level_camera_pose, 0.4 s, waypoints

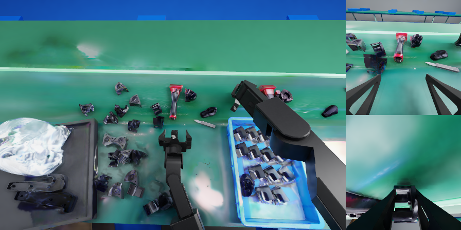R 357 787 479, 19 94 27, -81 0 58, 39. L 0 750 270, 5 36 93, 100 -2 -4, 99. Camera 809, -2 90 43, 100 2 0
R589697370519594527419500558039 L500687318505536593600498496099

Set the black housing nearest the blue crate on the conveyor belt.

R589697370519594527419500558068
